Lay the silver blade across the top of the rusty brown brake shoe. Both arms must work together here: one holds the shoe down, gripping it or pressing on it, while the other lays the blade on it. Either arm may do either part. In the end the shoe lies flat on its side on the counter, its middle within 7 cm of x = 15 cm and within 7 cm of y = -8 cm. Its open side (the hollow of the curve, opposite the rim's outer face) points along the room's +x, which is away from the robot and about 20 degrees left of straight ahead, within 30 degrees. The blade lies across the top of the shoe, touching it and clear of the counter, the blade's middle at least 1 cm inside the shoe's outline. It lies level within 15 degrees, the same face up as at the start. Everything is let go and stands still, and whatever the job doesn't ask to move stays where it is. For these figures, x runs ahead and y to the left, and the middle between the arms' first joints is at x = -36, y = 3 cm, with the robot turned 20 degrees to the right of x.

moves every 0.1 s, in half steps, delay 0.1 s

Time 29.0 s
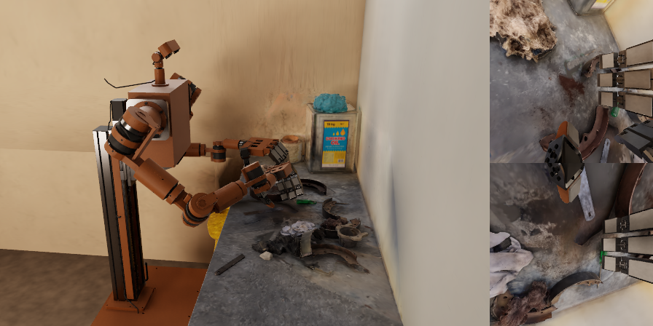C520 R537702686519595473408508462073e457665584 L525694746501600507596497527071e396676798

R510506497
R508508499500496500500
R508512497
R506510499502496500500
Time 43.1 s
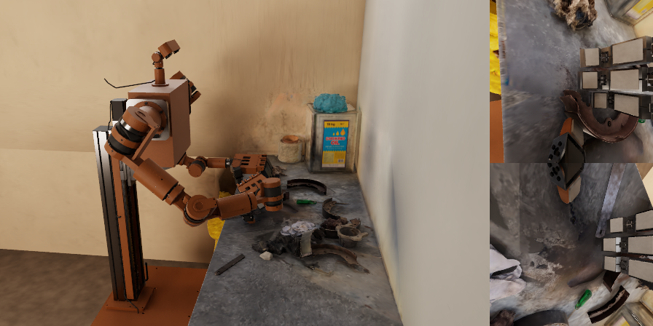C520 R511710670530595489443508418072e457664581 L513710734496599511582497558026e378656757

R513484505500504500500
R521484508500508498500
R523484509500508498500
R521492508500506500500
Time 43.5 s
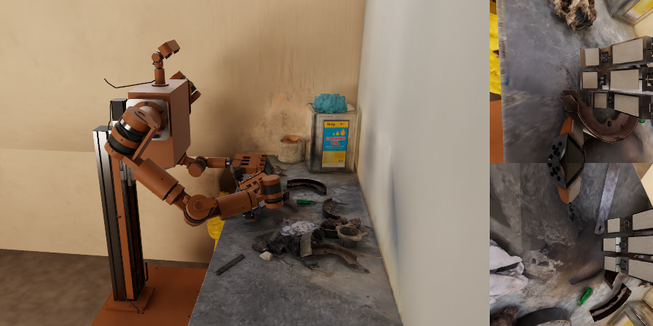C520 R513707670529595487441507420072e458664581 L513710734496599511582497558026e378656757

R517500508500506500500
R515500508500506498500
R515500506502506498500
R513502505
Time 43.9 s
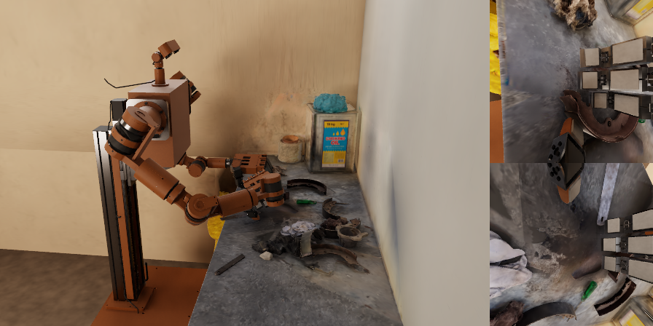C520 R517707672529595485437507423072e458663581 L513710734496599511582497558026e378656757

R511500505500504500500
R511500505
R508502503
R506504503500502500500
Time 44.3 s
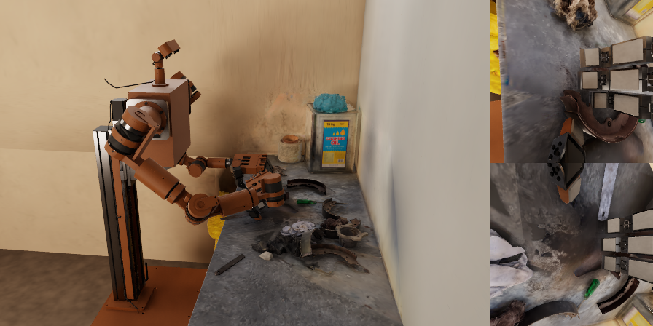C520 R519707672528595484435507424072e459663582 L513710734496599511582497558026e378656757

R506504503
R504504504
R504504502502502498500e493506511
R504504502e493506509
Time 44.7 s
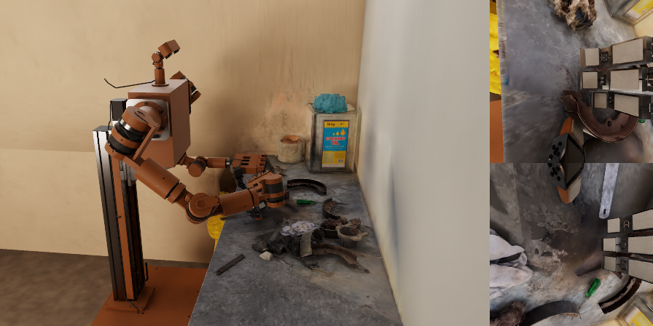C520 R520708673527595484434507425072e459663583 L513710734496599511582497558026e378656757

R504502502
R504502502
R504502502500502500500
R504504502
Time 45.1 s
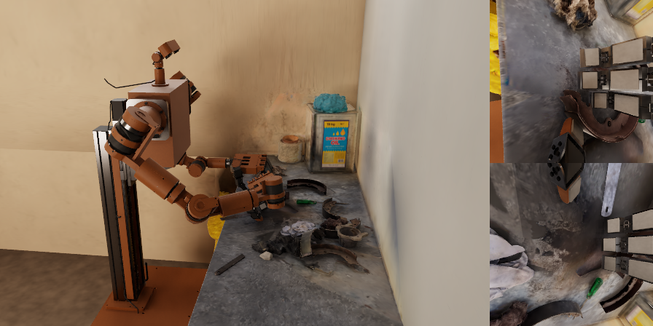C520 R521709673528595484433507426072e459663584 L513710734496599511582497558026e378656757

R504504502
R502502502
R500502502
R500504502
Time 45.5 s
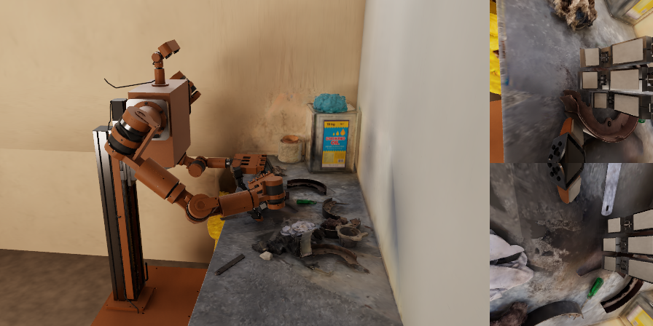C520 R521710673527595484433507426072e459663585 L513710734496599511582497558026e378656757

R502504502
R502504500
hold
hold
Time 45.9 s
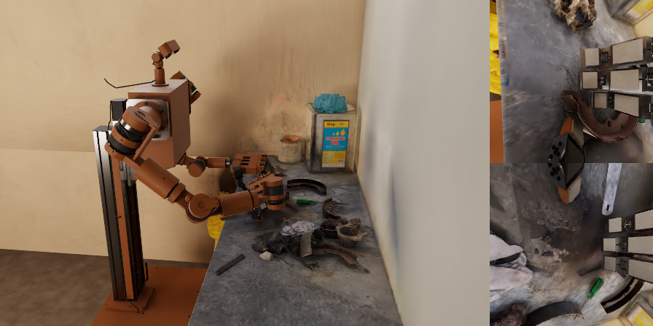C520 R521710674527595484433507426072e459663585 L513710734496599511582497558026e378656757

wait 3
R498500498
R493502495
R485502492500496500500
R483500490500492500500
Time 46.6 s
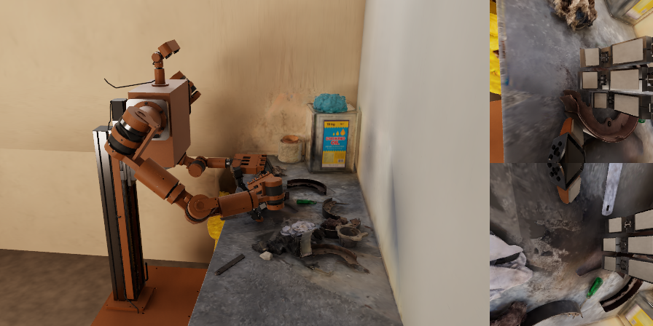C520 R521710673529594485433509426072e458664585 L513710734496599511582497558026e378656757

R483500490500492502500
R489500495
R489500495498496502500
R487500493498496500500
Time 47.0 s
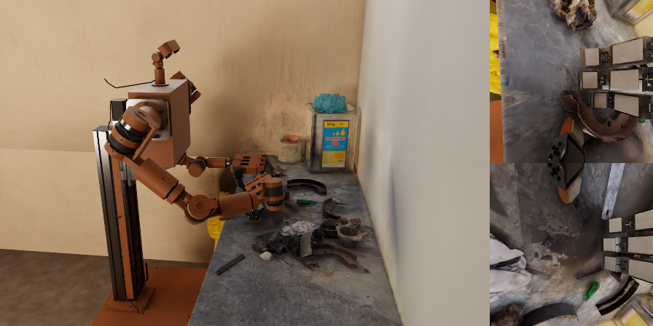C520 R518710672530595486437509423072e458664584 L513710734496599511582497558026e378656757

R487500493500496500500
R487500493500494502500
R487500495
R490500497500496500500
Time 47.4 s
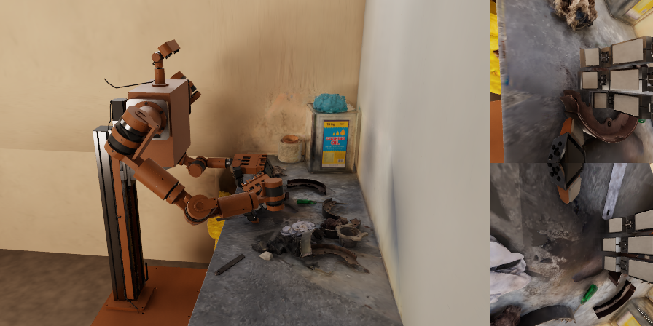C520 R516710671530595487439508421072e458664583 L513710734496599511582497558026e378656757

R492500497
R491500495500496502500
R492500497
R492500497
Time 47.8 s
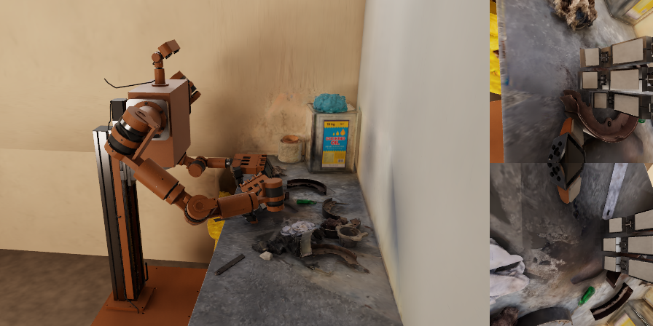C520 R514710670531594488442509419072e458664582 L513710734496599511582497558026e378656757

R494500497498498500500
R494500497
R494500497
R494502499500498502500
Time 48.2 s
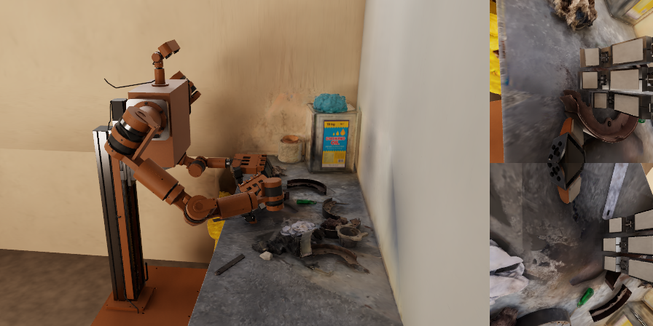C520 R513710670531594488442509419072e457664582 L513710734496599511582497558026e378656757

R496502498
R494500497
R494500497500498500500
R494500499
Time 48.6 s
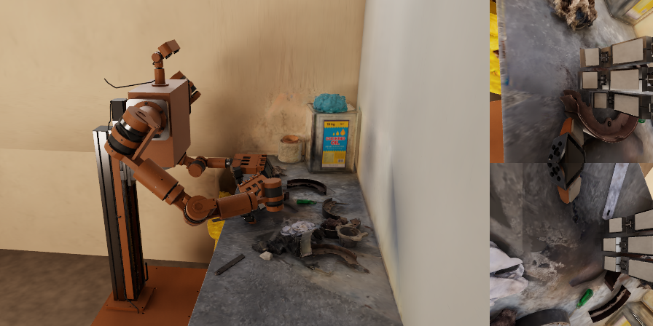C520 R512710669531594489443509418072e457664582 L513710734496599511582497558026e378656757

R494500497498498502500
R494500497
R496500498
R494500499500498500500
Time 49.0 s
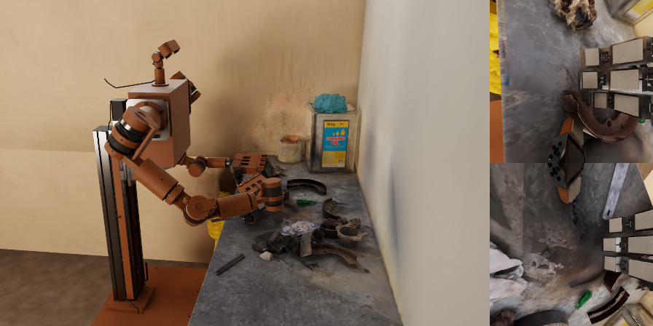C520 R511710669531594489444508417072e457664582 L513710734496599511582497558026e378656757

R496500498
Re499502510
hold
hold
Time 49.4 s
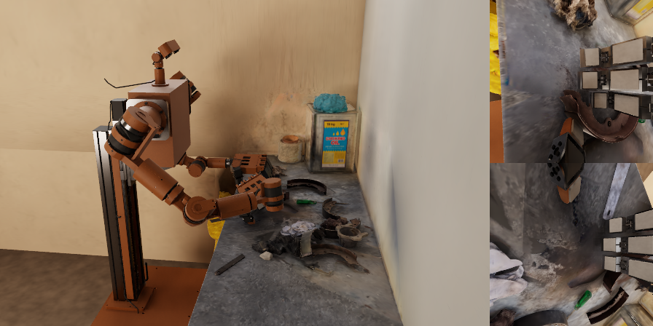C520 R511710668531594489445508417072e457664582 L513710734496599511582497558026e378656757

hold
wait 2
R502494500
R504488502
R502480502
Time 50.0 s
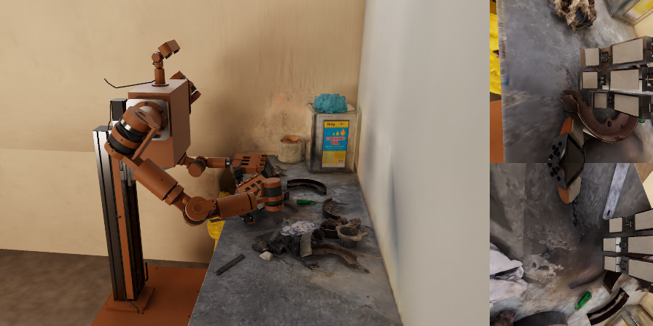C520 R510710668530595488445507417072e457664582 L513710734496599511582497558026e378656757

R498474500500498500500
R496472500502496500500 L500500498
R498482500
R490486501500496500500 L502498498500504500500
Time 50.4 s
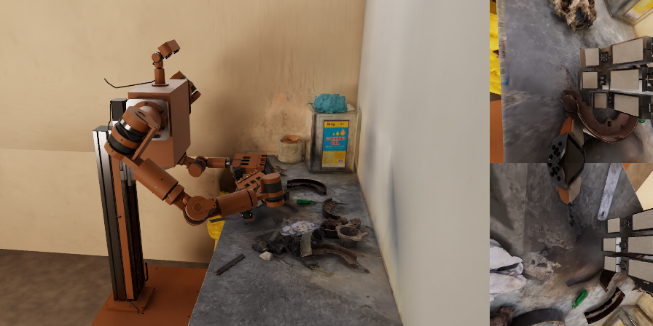C520 R510706668530595489446507416072e458664582 L513710734496599511582497558026e378656758

R482484502500492502500 L503498494500508500500
R480482502502490502500 L503500494502508500500
R478482502502490502500 L503500494500508500500
R488488501500494500500 L504500496
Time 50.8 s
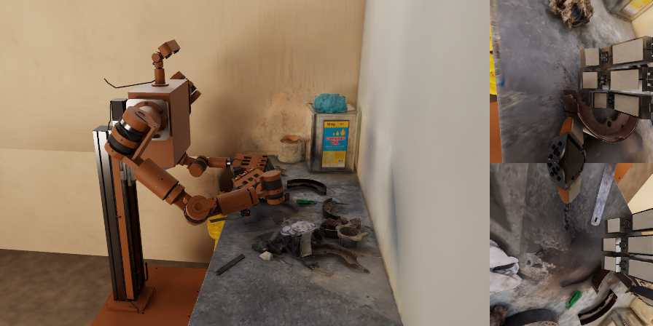C520 R506703668529595490451506413072e458663581 L514710733496599511584497554026e379659762

R486496502500492500493 L503500494500506500500
R476500503502488502493 L505500489500510500500
R474500503502488502500 L505500489502512500500
R474500505502488502500 L505498491502512500500
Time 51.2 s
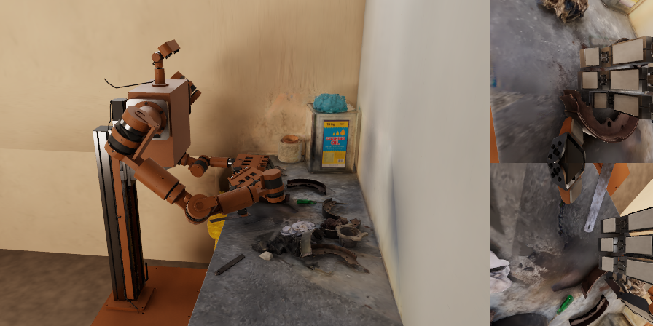C520 R501702668528596493457506410065e459663582 L515710731497599511587497549026e381663768

R474500505502488502500 L507498491500512500500
R482500502500490500500 L505500493500508500500
R482500502500490500500 L505500491500508500500e514514520
R476502505502488502500 L507500489500510500500e522518532
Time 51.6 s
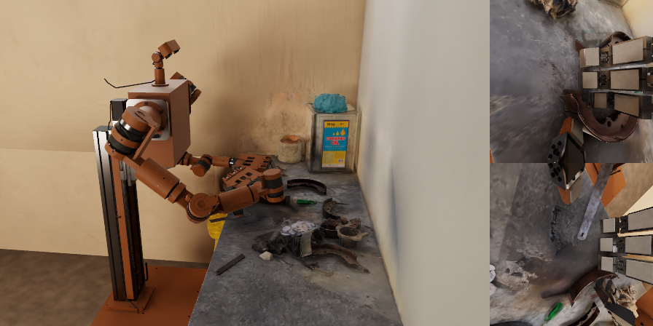C520 R496702669527596495464506407065e460662584 L516710729498599511591497542026e385668777

R474504505502488502500 L509500491502512498500
R474502505502488502500 L509500489500514500500
R474502503502486502500e499502522 L509500489500514500500
R478502502502488502500e498504520 L509500493502510500500e525514529
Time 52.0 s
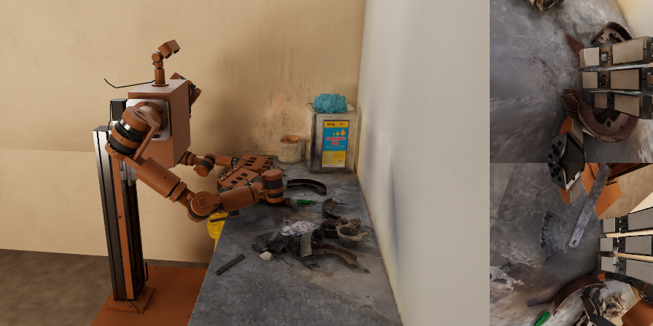C520 R491703670526597499473506404065e460662586 L518710727499599511594497533026e390672785

R478500504502490502494 L509498491502510500500e527514527
R474502505500488502494 L513500490504512498500
R474504505500488502500 L513500490500512500500
R472504505502488502500 L513500490500512500500
